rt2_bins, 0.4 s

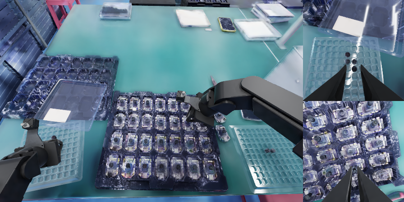R 563 -177 56, 10 33 -94, 96 -29 0, 12. L 478 285 31, 58 10 -81, 17 -99 0, 35. Camera 330 -21 518, 55 -4 -83, -2 -100 3

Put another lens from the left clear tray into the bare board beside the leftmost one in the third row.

0 126 127 124 128 128 128 241 127 126 126 128 128 128 167
